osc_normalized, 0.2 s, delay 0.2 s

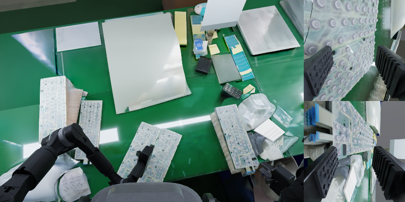R 257 -560 147, 77 47 -42, 44 7 89, 39. L 382 -20 42, 70 -36 -61, 55 -27 79, 50. Camera -20 -5 1454, 44 -2 -90, -3 -100 1

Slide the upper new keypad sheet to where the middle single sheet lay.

[0.000, 0.000, 0.000, 0.000, 0.000, 0.000, -0.01, -0.006, -0.024, 0.001, 0.000, 0.000, 0.000, -0.23]
